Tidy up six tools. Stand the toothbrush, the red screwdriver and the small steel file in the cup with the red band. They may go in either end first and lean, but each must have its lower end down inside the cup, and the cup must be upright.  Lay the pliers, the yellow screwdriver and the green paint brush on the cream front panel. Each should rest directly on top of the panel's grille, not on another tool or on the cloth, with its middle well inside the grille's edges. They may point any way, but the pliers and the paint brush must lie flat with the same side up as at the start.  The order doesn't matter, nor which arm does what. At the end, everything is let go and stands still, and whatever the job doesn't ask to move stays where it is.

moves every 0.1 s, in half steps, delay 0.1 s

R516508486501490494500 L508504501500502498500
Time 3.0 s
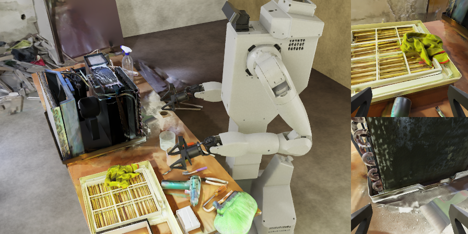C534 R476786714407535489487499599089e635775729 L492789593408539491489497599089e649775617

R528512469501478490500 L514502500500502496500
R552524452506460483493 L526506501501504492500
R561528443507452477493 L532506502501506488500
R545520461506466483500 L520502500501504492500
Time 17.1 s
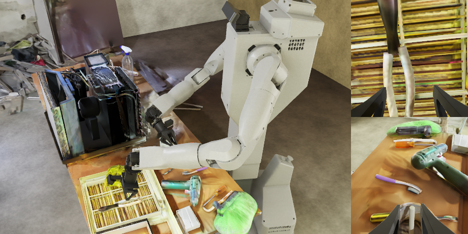C534 R497797635559546434426500433024e535764753 L446815563474596497484499599055e557728530

R516486552536492535500 L553480559497578510494
R524492553538490537500 L559492560499578506494
R526498554538488539500 L557494561501580506493
R524500551536486539500 L551490561503584508500e505448474
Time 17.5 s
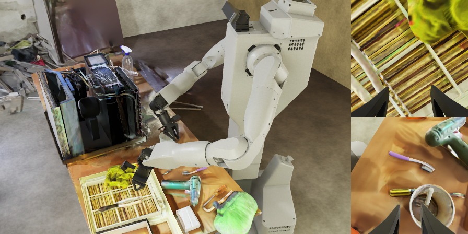C534 R501796645547575453430499428024e532757762 L457814576472595512538499593048e562721524

R526506552534482538505 L551488563505586509495e498452480
R526508548532480538505 L547486562505590511500e498464486
R528510548529474540505e469454526 L547486564505590509495
R528510548527470540500e467452524 L546490566507588507500
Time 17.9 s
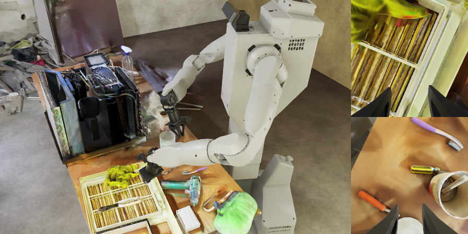C534 R508800654529593479442500418028e528750768 L468814588480593531583499556042e562715521

R526508552523464541500 L543492564507582505500e491510507
R522510549519460541500 L536490565507578505500e492528515
R530518552514452538500 L550502573510582503494
R538528551510448533500e498468536 L570522573508582497494
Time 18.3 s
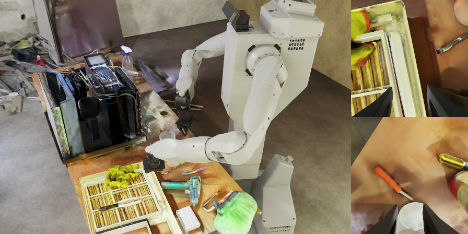C534 R514803664504600498469499405029e525744773 L475811599498590543600501501038e559716523

R536538553505442529505e511472544 L566518572508578497494
R530544550503438525505 L548506572508578501500e469544539
R514550536500442518505 L537504575508574501500e470556545
R513558528501444512500e545514532 L547520578508576497500e467562552
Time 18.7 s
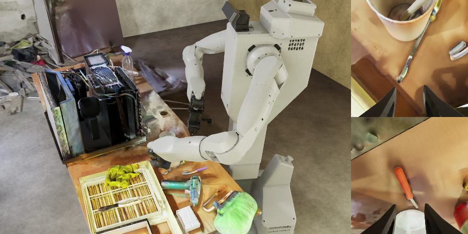C534 R522813672487599497512498401034e528741780 L485812611521589541587502451032e553721528

R502550514501458508500e550528520 L555548559505558493500
R503546506500468504500e547532514 L540554537503538492500
R519536508502484496500 L509528511500518498500
R514514504 L494508497e501514508
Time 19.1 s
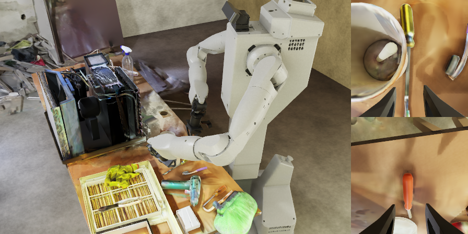C534 R522821674485599494534500406035e533743783 L496822619539586533567498426032e548728535

L490494501e506508501
R496498500 L498498502
L506504501
L506504501
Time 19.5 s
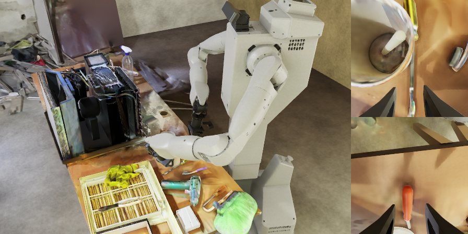C534 R522821674485599494534500406035e534744784 L493820619537586534568500426032e548729536

hold
hold
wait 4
R494512499 L500514500
R488524499 L502526502
